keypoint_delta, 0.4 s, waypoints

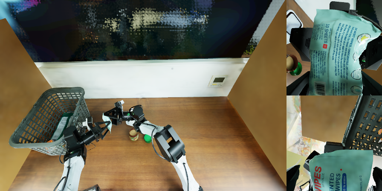R -227 614 408, -96 -19 -19, -23 95 20, 94. L -211 629 364, 74 11 67, 22 -97 -8, 66. Camera 894, -1 73 69, 100 2 0

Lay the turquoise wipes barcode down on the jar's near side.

R500501501500498498499506502 L500500500495521502505479498
